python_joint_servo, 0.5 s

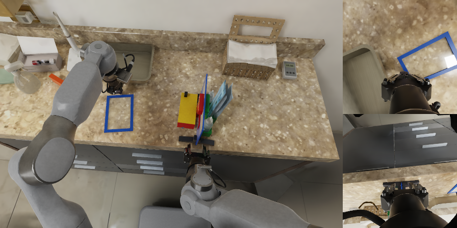R joints -80 -74 76 132 9 -15 -47, 429 -55 22, 71 -3 -70, 5 100 0, 46. L joints -69 -69 123 -55 -51 -11 73, 649 290 9, 14 2 -99, -93 34 -12, 0. Camera 176 24 821, 43 3 -90, 8 -100 0
right.servo_j([-1.391, -1.295, 1.328, 2.311, 0.159, -0.261, -0.828])
right.gripper.move(0.046)
left.servo_j([-1.209, -1.208, 2.152, -0.956, -0.898, -0.199, 1.279])
left.gripper.move(0.000)

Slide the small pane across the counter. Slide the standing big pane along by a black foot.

right.servo_j([-1.474, -1.274, 1.304, 2.230, 0.071, -0.220, -0.843])
right.gripper.move(0.045)
left.servo_j([-1.300, -1.166, 2.167, -1.123, -0.878, -0.161, 1.237])
